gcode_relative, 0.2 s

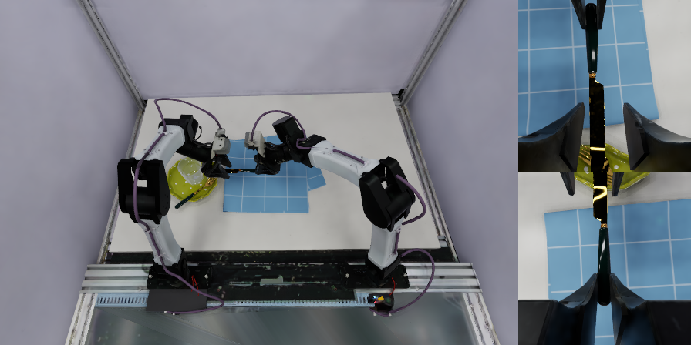R 329 56 125, 6 81 -59, 100 -8 -1, 14. L 327 156 127, -11 -84 -53, -99 10 5, 41. Camera -162 26 955, 50 3 -87, 0 -100 -3

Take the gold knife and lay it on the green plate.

T1 G91 G1 X0.0 Y0.0 Z0.0 A0.0 B0.0 C0.0 S0.0
T2 G91 G1 X-0.3 Y-4.5 Z-3.5 A0.1 B-0.3 C0.3 S40.3
